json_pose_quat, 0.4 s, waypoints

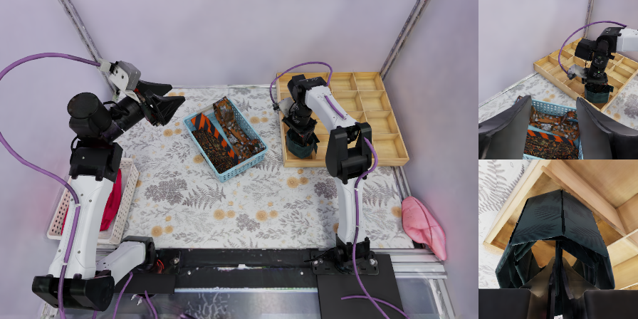R 411 -208 85, 3 4 -100, 66 -76 -1, 4. L 305 169 451, 70 -71 8, -71 -70 2, 47. Camera -171 -1 960, 50 2 -87, 1 -100 -2
{"right": {"position": [0.411, -0.208, 0.085], "rotation": [0.014, -0.937, -0.349, -0.022], "gripper": 0.004}, "left": {"position": [0.305, 0.169, 0.451], "rotation": [0.288, 0.628, -0.256, 0.676], "gripper": 0.047}}

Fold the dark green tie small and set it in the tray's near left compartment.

{"right": {"position": [0.414, -0.207, 0.081], "rotation": [0.013, -0.866, -0.499, -0.019], "gripper": 0.000}, "left": {"rotation": [0.287, 0.628, -0.256, 0.677]}}
